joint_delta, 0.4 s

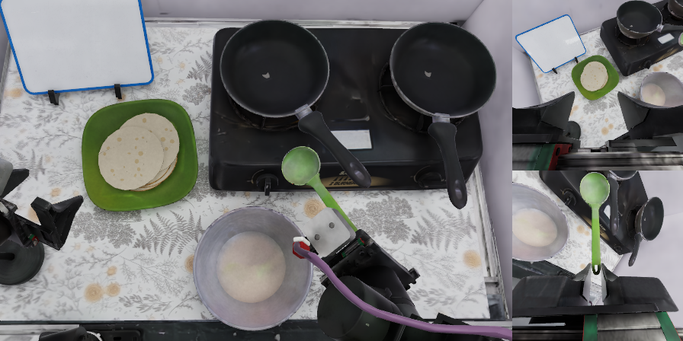R joints 60 68 89 -83 34 4, 178 -175 305, 69 7 -73, 56 -69 47, 15. L joints 14 53 65 -44 34 19, 270 283 296, 82 -38 -43, -42 -91 0, 92. Camera 145 -3 852, 26 -3 -96, -1 -100 3

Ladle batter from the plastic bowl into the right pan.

R537401336607373526485 L500500500500500500501
